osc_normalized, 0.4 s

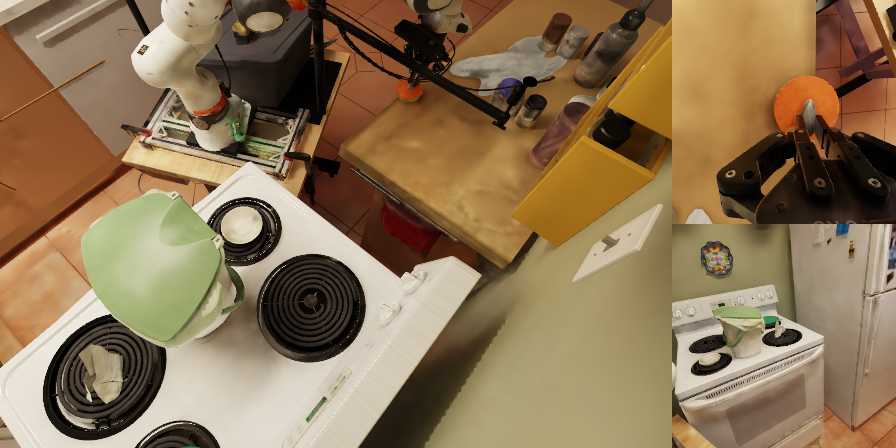R 581 235 47, -12 -14 -98, -86 52 3, 17. Camera 572 -672 826, -11 44 -89, 97 26 1

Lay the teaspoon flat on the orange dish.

[0.002, -0.001, -0.002, 0.003, -0.004, 0.001, 1.00]
